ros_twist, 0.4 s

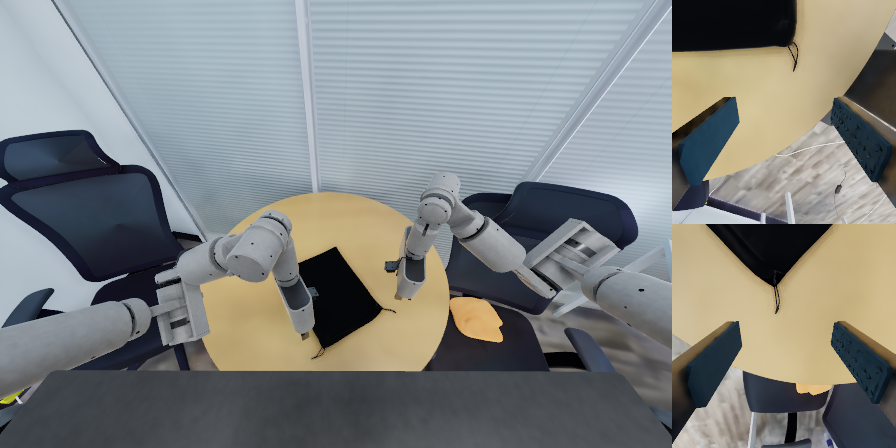R 393 -190 183, 8 -2 -100, 97 -23 9, 66. L 279 95 195, -12 -3 -99, -86 -49 11, 67. Base. Camera 60 0 763, 72 0 -70, 0 -100 0

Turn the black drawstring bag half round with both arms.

right_twist: {linear: {x: 0.000, y: 0.000, z: 0.000}, angular: {x: 0.00, y: 0.00, z: 0.00}}
right_gripper: {position: 0.066}
left_twist: {linear: {x: -0.054, y: -0.083, z: -0.019}, angular: {x: -0.01, y: 0.02, z: -0.06}}
left_gripper: {position: 0.065}
cmd_vel: {linear: {x: 0.000, y: 0.000}, angular: {z: 0.000}}
